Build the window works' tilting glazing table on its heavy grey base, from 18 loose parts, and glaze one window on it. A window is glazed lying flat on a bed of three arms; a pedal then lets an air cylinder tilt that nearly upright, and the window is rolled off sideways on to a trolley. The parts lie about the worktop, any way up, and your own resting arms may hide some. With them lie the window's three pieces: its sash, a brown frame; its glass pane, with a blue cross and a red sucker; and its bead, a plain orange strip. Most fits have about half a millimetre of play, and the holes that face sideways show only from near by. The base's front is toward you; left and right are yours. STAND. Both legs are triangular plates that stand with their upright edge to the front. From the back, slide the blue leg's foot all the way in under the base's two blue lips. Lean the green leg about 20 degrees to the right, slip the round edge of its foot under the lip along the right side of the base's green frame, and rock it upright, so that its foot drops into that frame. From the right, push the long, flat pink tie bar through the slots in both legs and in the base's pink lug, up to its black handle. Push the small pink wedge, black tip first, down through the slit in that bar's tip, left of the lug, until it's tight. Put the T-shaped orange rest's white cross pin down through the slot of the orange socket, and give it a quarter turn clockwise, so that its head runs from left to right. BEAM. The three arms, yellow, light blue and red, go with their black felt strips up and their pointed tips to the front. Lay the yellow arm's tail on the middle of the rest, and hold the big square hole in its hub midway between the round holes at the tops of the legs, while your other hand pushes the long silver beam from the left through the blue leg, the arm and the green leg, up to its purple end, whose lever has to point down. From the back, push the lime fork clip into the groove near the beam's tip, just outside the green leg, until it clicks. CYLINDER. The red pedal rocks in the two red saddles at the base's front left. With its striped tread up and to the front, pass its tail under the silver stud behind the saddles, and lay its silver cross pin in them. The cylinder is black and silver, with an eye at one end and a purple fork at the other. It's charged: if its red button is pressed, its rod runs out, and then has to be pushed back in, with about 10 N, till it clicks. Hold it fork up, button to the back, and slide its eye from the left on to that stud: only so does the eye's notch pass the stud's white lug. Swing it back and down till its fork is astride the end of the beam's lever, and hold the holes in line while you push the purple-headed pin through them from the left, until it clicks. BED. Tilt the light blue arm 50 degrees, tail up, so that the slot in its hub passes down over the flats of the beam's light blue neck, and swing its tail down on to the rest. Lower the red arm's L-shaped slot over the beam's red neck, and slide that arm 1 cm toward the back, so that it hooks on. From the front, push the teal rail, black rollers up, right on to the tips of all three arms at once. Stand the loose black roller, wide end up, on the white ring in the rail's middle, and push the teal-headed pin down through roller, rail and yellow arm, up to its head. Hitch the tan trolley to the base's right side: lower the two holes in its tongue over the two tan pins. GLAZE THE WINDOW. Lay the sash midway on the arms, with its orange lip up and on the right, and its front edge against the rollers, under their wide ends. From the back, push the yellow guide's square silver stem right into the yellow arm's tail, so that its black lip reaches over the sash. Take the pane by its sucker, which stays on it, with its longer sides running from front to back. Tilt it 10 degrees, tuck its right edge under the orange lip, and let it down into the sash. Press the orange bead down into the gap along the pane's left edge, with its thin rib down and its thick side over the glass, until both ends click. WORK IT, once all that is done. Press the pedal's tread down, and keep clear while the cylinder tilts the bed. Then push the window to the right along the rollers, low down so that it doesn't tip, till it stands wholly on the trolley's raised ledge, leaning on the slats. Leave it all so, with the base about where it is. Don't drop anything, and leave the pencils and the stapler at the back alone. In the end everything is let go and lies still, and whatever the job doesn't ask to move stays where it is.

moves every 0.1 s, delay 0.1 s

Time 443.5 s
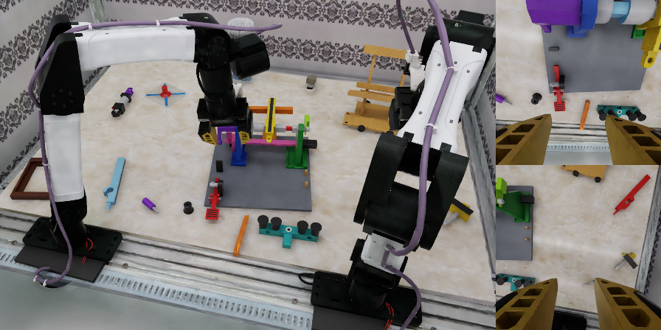C543 R569626411503591542600499495035 L482646427511599504599489493052

L494489542501507501500
L493492543501506501500
L492494543502506501500
L491495543502506501500
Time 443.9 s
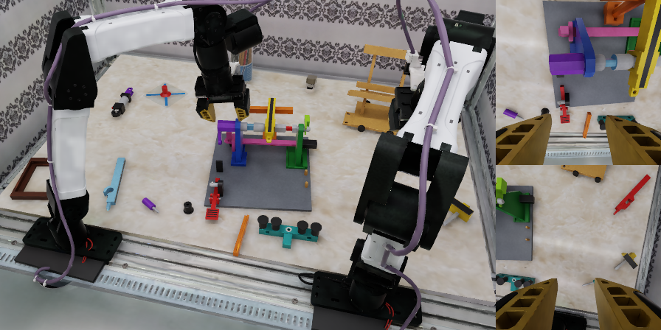C543 R569626411503591542600499495035 L481641443513599507599487490052

L489496543502506501500
L488497544502505501500
L485499544503505502500
L485500543502505502500
